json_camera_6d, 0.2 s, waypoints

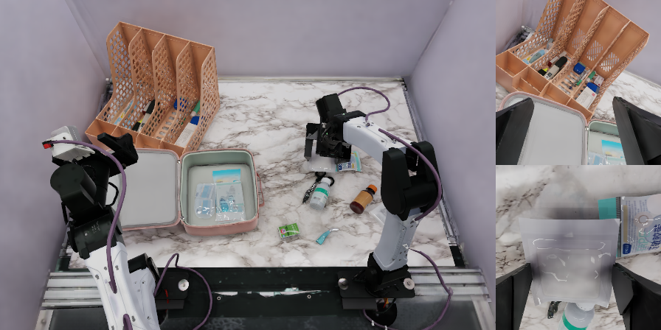R 238 -26 1072, 3 18 98, 99 11 -5, 83. L -320 -50 785, -13 -83 54, 91 -32 -27, 89. Camera 968, 1 -50 -87
{"right": {"position": [0.238, -0.026, 1.072], "rotation": [0.117, -0.978, 0.170, 0.993, 0.110, -0.054], "gripper": 0.083}, "left": {"position": [-0.320, -0.050, 0.785], "rotation": [-0.397, -0.460, -0.794, 0.909, -0.318, -0.271], "gripper": 0.089}}

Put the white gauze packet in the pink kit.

{"right": {"position": [0.199, -0.033, 1.033], "rotation": [0.094, -0.980, 0.174, 0.995, 0.089, -0.039], "gripper": 0.076}, "left": {"position": [-0.320, -0.050, 0.785], "rotation": [-0.398, -0.460, -0.794, 0.908, -0.318, -0.271], "gripper": 0.089}}
